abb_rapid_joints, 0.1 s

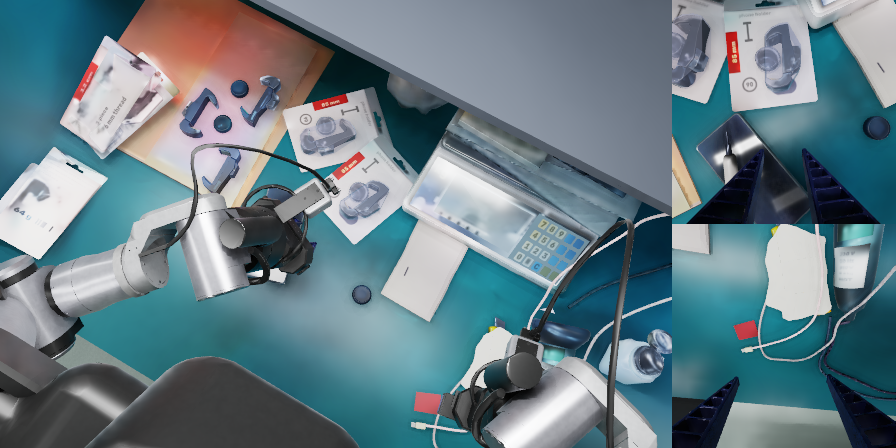R joints -60 -82 65 -133 -79 77 -31, 235 -251 139, 0 0 -100, 16 -99 0, 89. L joints -16 30 -29 -122 20 83 70, 359 114 64, 45 -21 -87, -43 -90 0, 40. Camera 166 -53 1092, 22 12 -97, 50 -87 0
T_ROB_R: MoveAbsJ [-59.9,-82.1,65.3,-133.4,-78.6,76.8,-30.9], vmax, fine, tool0;
T_ROB_R: g_MoveTo 89.0;
T_ROB_L: MoveAbsJ [-15.7,29.9,-29.0,-122.1,19.6,82.9,69.8], vmax, fine, tool0;
T_ROB_L: g_MoveTo 39.9;

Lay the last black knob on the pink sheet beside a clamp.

T_ROB_R: g_MoveTo 89.8;
T_ROB_L: MoveAbsJ [-17.0,27.2,-33.5,-122.7,17.3,84.2,70.0], vmax, fine, tool0;
T_ROB_L: g_MoveTo 40.0;
